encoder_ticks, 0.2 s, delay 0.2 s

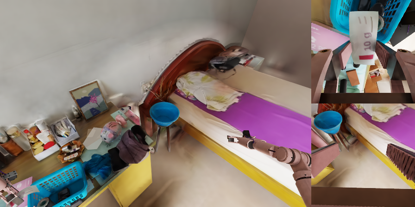R joints -101 83 116 -96 31 45 -15, 577 -459 143, 73 0 -68, 0 -100 0, 81. L joints -57 -48 78 -128 -58 92 7, 262 569 192, -11 -10 -99, -60 -79 15, 44. Torso joints 270. Base. Camera 58 -1 869, 75 0 -66, -1 -100 -1
895,2991,3363,951,2404,2558,1878,81,1394,1497,2934,594,1393,3093,2126,44,270,0,0,2048

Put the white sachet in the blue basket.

894,2991,3363,951,2404,2558,1878,81,1144,1508,3241,598,1426,3117,2062,0,270,0,0,2048
